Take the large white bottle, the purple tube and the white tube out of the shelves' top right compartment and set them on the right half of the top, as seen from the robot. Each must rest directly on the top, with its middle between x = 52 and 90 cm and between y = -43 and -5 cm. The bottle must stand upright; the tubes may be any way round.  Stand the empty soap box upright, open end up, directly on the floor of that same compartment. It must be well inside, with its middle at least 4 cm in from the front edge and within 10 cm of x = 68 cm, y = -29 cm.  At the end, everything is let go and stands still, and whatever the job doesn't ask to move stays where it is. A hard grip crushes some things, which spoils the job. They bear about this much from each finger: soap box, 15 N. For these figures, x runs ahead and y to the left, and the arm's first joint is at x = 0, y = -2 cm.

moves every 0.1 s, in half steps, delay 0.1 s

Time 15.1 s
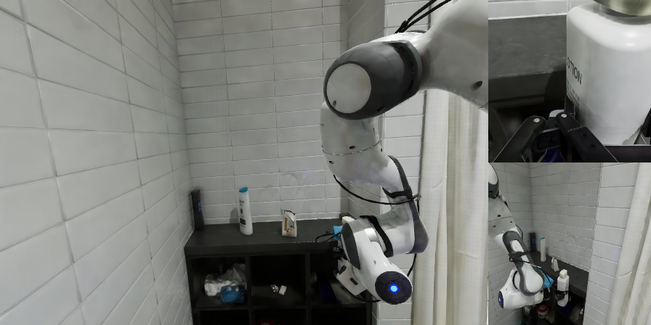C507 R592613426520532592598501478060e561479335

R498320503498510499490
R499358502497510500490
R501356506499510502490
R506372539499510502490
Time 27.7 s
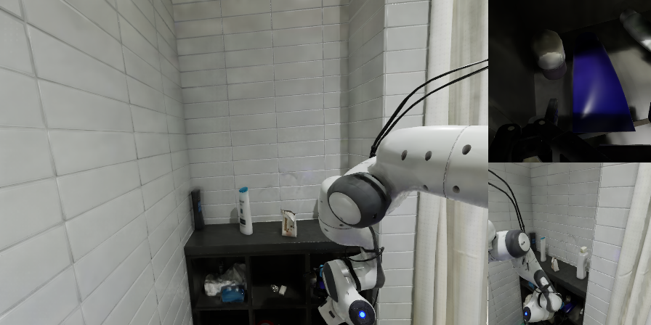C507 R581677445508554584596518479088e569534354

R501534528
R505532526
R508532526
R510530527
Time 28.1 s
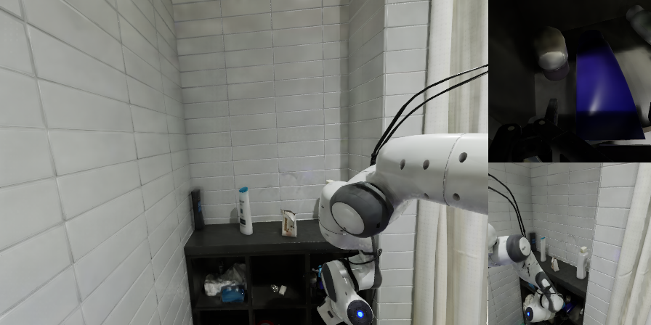C507 R580680448507554584596518480088e570538354

R509530524
R509528522
R508524516
R506520512
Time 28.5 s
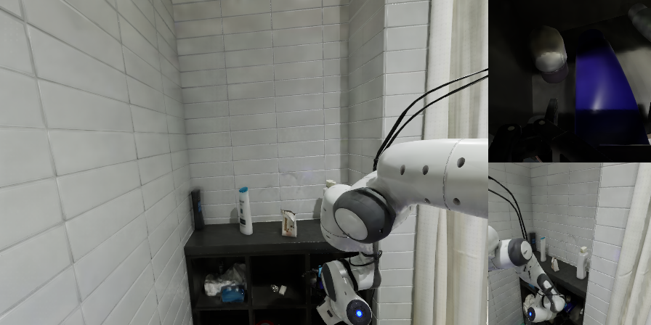C507 R581682450507554584596519480088e572541354

R506516509
R506514509
R507514508
R508512506
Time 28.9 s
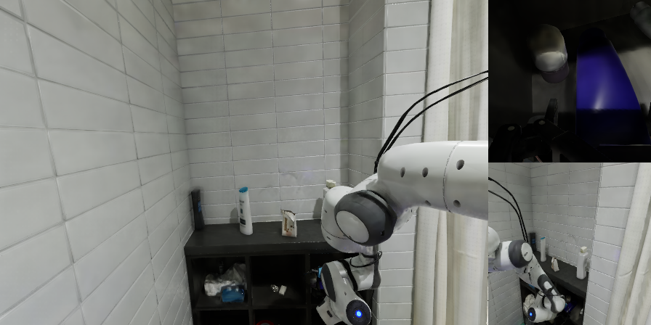C507 R580683451506554584596518481088e572543354

R508510503
R502508501
hold
R496500499
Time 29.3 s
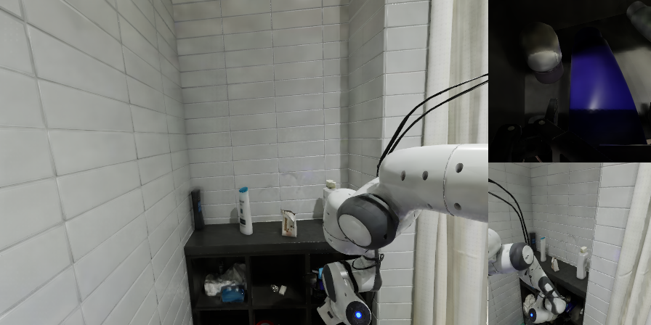C507 R582684452508554584596517480088e574545354

R497498498
R498496499
R501496498
R501496498
R501496498
R501496498
R501496498
R501496498
R501496498500500500460
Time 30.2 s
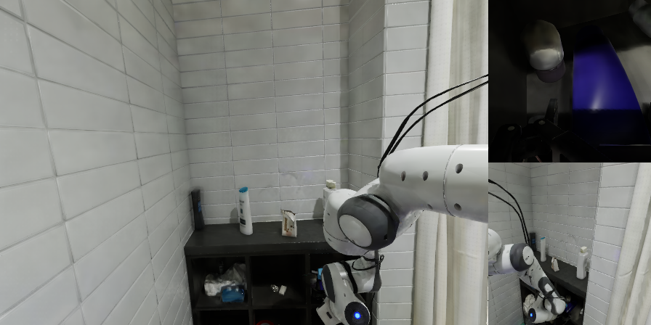C507 R581685452508554584596517480088e574545354

R501496498500500500460
R501496498500500500460
R501496498500500500460
R501496498500500500460
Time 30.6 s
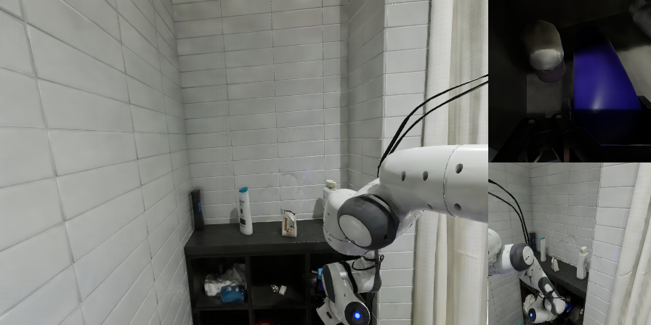C507 R581685452508554584596517480066e574545354

R501496498500500500460
R501496498500500500460
hold
hold
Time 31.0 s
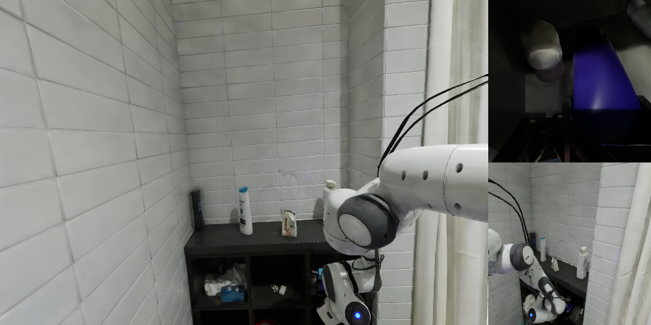C507 R582685451508554584596517479065e574545354

R498498503
R496498502
R496482502
R497464500
